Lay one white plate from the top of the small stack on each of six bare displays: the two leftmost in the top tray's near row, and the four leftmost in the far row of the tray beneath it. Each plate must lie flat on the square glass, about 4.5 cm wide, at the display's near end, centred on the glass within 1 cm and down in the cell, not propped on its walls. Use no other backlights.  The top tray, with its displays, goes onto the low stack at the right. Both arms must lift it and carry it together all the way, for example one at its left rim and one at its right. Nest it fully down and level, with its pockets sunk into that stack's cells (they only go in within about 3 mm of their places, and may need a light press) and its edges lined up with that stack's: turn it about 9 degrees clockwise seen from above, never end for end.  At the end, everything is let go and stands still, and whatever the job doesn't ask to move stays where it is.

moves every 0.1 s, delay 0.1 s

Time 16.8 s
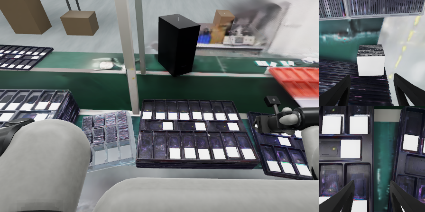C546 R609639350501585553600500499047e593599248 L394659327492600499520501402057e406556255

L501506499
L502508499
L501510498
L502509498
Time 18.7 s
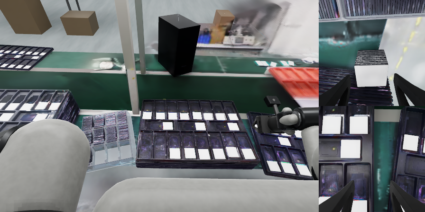C546 R609639350501585553600500499047e593599248 L394666327493600499520501402057e408563255

L501507500
L501505501
L501504501
L500504501
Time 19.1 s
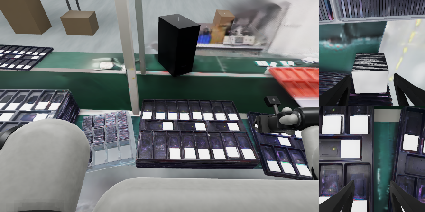C546 R609639350501585553600500499047e593599248 L394669326493600499520500402057e409566255

L500503501
hold
L500498502
L500498502
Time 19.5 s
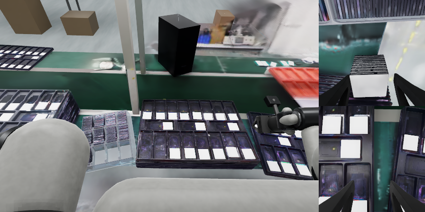C546 R609639350501585553600500499047e593599248 L394670326493600499520500402057e409567255

L500498502
L500498501
hold
hold
hold
hold
L500498501
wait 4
L500500499500501500486
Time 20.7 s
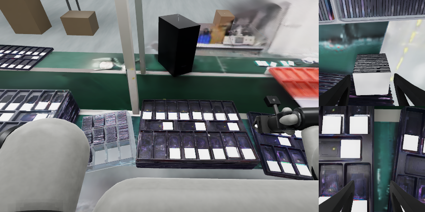C546 R609639350501585553600500499047e593599248 L394670327493600499520501402057e409566255

L500500499500500500486
L500500499500500500493
hold
hold
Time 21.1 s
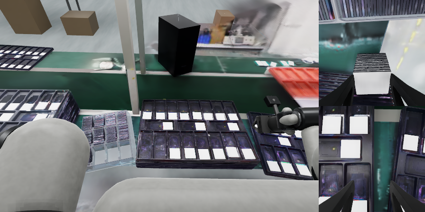C546 R609639350501585553600500499047e593599248 L394669327492600499520501402046e409566255

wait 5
L501490500
L501480500
L505465501
L509455501
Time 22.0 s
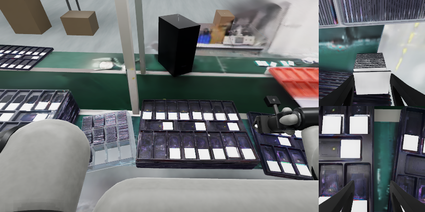C546 R609639350501585553600500499047e593599248 L396662327494600499520500402046e407560255

L521467501500502502500
L526483502500503502500
L535493503
L536496501500502500500
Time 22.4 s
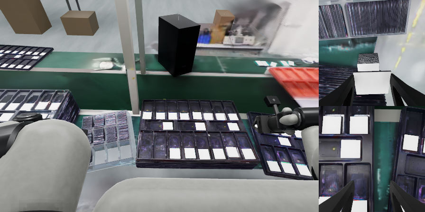C546 R609639350501585553600500499047e593599248 L405653327493600499518500402046e405550256

L536496504
L537497505501502500500
L524499503
L524498504500502500500
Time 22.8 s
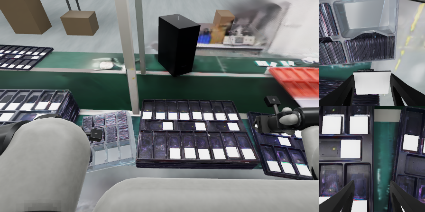C546 R609639350501585553600500499047e593599248 L422653327494600500515501401046e406554255

L528498504
L541498505501502499500
L528499504
L523497504501501500500
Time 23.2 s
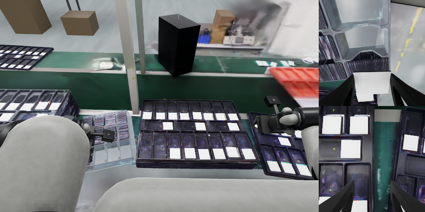C546 R609639350501585553600500499047e593599248 L431653327493600499513500401046e407560256

L527496505501501501500
L541497505501503499500
L527497505
L524496507
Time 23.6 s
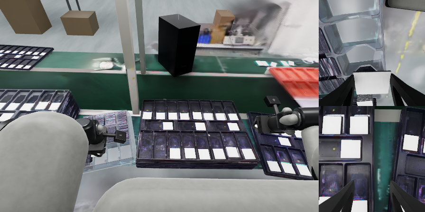C546 R609639350501585553600500499047e593599248 L444653327493600500510500400046e410566257

L528496506501501501500
L541498505e513513516
L526497505e508505513
L521494511502501500500
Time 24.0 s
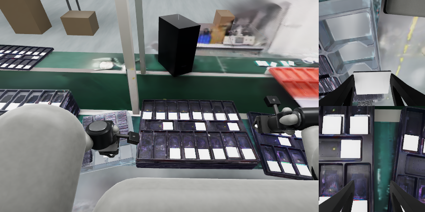C546 R609639350501585553600500499047e593599248 L455653326493600499508500400046e414571260

L525494510
L540497504500502499500
L527497504
L522496509
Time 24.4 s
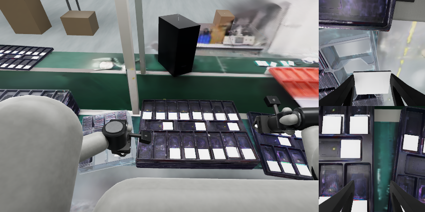C546 R609639350501585553600500499047e593599248 L466653327493600499506500400046e419574265

L527497507501501501500
L541497504500503499500e520504524
L527495506e513498519
L522494511
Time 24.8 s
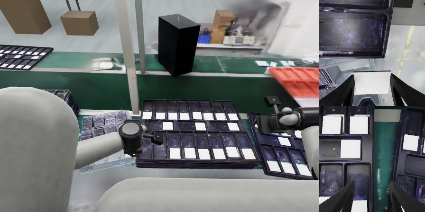C546 R609639350501585553600500499047e593599248 L477653327493600498504499400046e424577271

L527496510503501501500
L541497504501503500500
L528496504
L524494509e516496520
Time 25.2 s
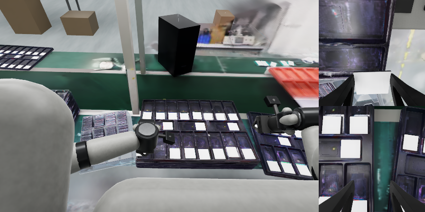C546 R609639350501585553600500499047e593599248 L488652328493600499502500400046e431578278

L526497507501501501500e520495522
L535496506501503499500
L529494507502502499500
L520498506
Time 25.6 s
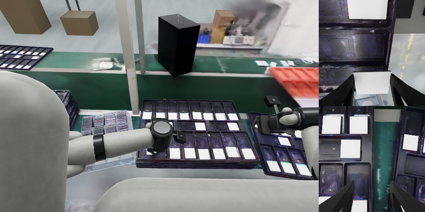C546 R609639350501585553600500499047e593599248 L500652329493600500500500400046e439579284

L516503503
L514503503
L514501502e511497509
L511501502e509496508
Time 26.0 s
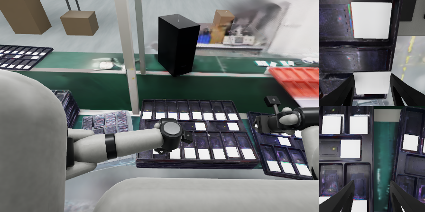C546 R609639350501585553600500499047e593599248 L504653329492600500500500400046e443580286

L507499505502501500500
L503500506
L501504504
L501507503
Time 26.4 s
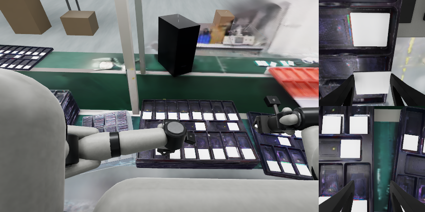C546 R609639350501585553600500499047e593599248 L506654329492600500500500400046e445580288

L502506502
L502502504
L501499506
L501498505
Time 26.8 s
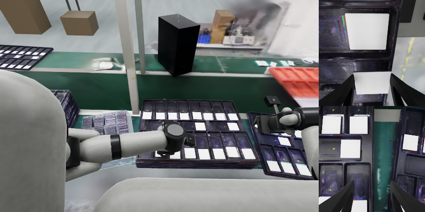C546 R609639350501585553600500499047e593599248 L506657329492600500500500400046e446581287

L501498505
L501498505
L501498505
L501499503
hold
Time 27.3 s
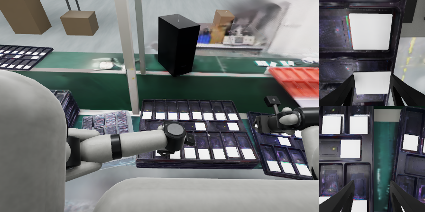C546 R609639350501585553600500499047e593599248 L506656329492600501500501400046e446581287

hold
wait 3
L499504501499500500500
L498508502499501499500
L498507500
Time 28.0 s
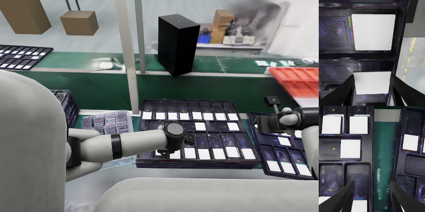C546 R609639350501585553600500499047e593599248 L506657331492600501499501400046e446581287

L499507497
L497508497
L498508498
L499506499
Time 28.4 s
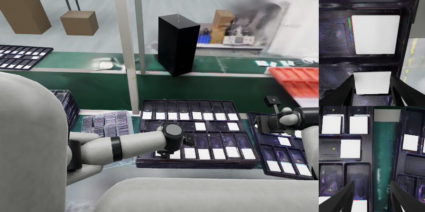C546 R609639350501585553600500499047e593599248 L506660331493600501499501400046e446583286

L499505499
L501505499
L501503499
L500502498
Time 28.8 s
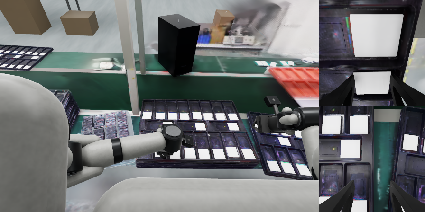C546 R609639350501585553600500499047e593599248 L506662331493600501499501400046e447584285

hold
hold
L500500499499500500506
L500499499499500500506
L500499499
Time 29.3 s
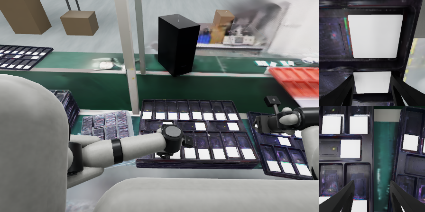C546 R609639350501585553600500499047e593599248 L506662331493600501499501400049e447584285

hold
hold
hold
hold
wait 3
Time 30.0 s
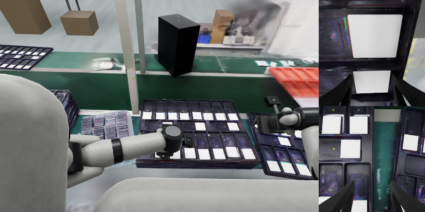C546 R609639350501585553600500499047e593599248 L506662330493600500499500400051e446584285

L500490500
L500480500
L486471501
L469469500501498501500
L455483499501497502500
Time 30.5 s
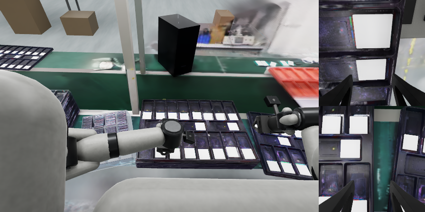C546 R609639350501585553600500499047e593599248 L505653330494600500498500400051e443580286

L455496499500497501500
L457503497
L472504497
L474504496500498501500
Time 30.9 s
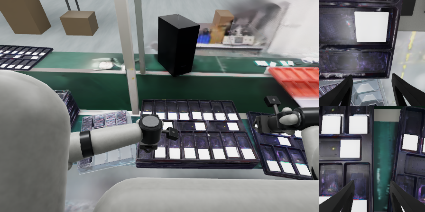C546 R609639350501585553600500499047e593599248 L488650330493600500502500400051e431574281

L471502498
L459502499501497501500
L471503498
L474503496
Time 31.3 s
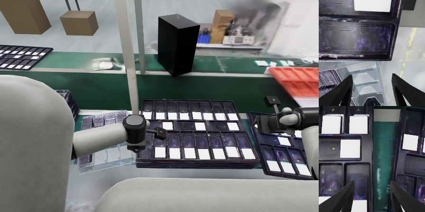C546 R609639350501585553600500499047e593599248 L477650330493600500505500400051e424571276

L472502497501499499500
L458502498
L470504496e488487491
L474503495499499501500e489487492
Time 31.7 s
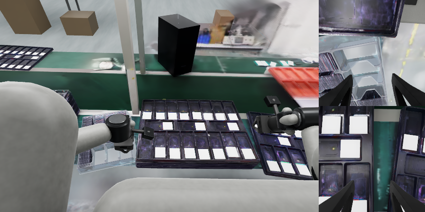C546 R609639350501585553600500499047e593599248 L465651330493600500507501400051e418568270

L471500499500499500500
L458499501502497502500
L471503497
L476504494
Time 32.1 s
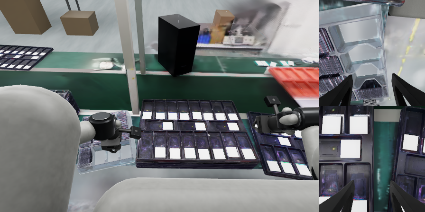C546 R609639350501585553600500499047e593599248 L454650330492600500509501400051e413562267

L471502498500499499500
L457501498
L470502497
L473504495500498501500
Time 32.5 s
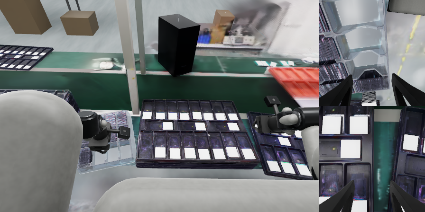C546 R609639350501585553600500499047e593599248 L443651329493600500510501401051e410557263

L470503497
L458501498501498502500
L469501497
L474502497500499501500
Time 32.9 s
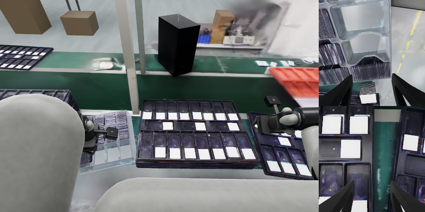C546 R609639350501585553600500499047e593599248 L432651328493600500512501401051e408552261

L470502498500499499500
L458501498501497501500
L469500498501498502500
L475501497500499501500
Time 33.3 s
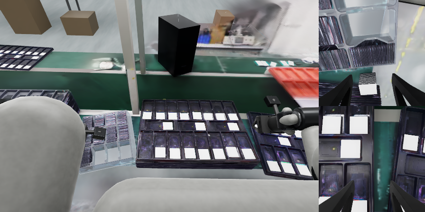C546 R609639350501585553600500499047e593599248 L420651328493600500515501401051e407548259

L470502498
L458501498501497501500
L471500498501498502500
L476504498501499501500
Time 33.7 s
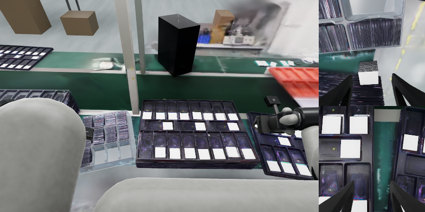C546 R609639350501585553600500499047e593599248 L409652327493600499517500401051e406546259

L473508499
L465510497500498501500
L477507498
L489512499
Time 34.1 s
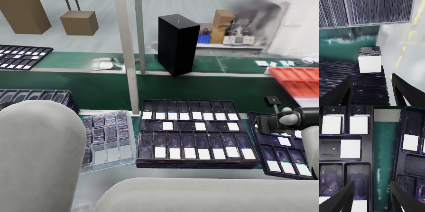C546 R609639350501585553600500499047e593599248 L397654327493600499519501402051e406546259

L495516500
L495517498500499500500
L496514498
L496510500
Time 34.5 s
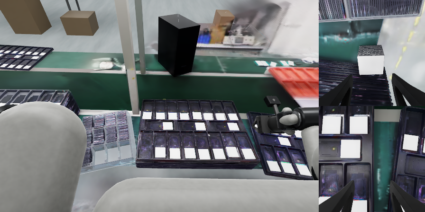C546 R609639350501585553600500499047e593599248 L395659327493600499520501402051e407551259

L497508500
L498508499
L499508499
L499509499
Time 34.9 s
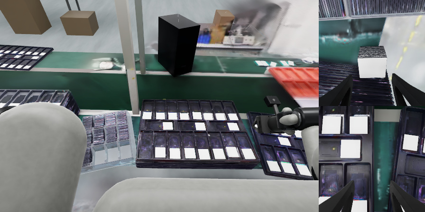C546 R609639350501585553600500499047e593599248 L394662327493600500520501402051e407554259

L500508499
L499505499
L499502499
L498501499
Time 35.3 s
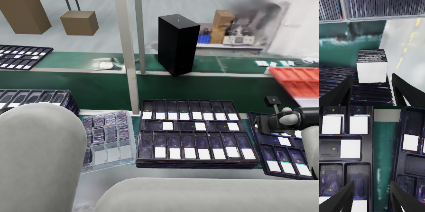C546 R609639350501585553600500499047e593599248 L395664327494600500520501402051e408556259

L498501499
L498501499
hold
hold
hold
